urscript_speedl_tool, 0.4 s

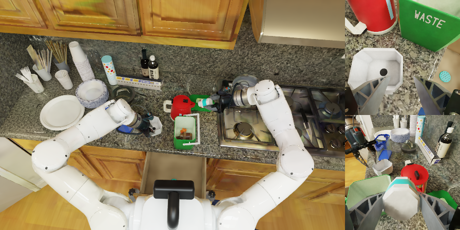R 186 866 648, -77 58 26, 33 1 94, 44. L -96 1011 573, 45 87 20, 40 0 -91, 37. Camera 1113, 1 83 55, 100 -1 0

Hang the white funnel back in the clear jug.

speedl(in_tool([0.000, 0.000, 0.000, 0.00, 0.00, 0.00]), a=5) # right
rq_move(255) # right
speedl(in_tool([-0.001, 0.000, 0.006, 0.00, 0.00, 0.00]), a=5) # left
rq_move(135) # left
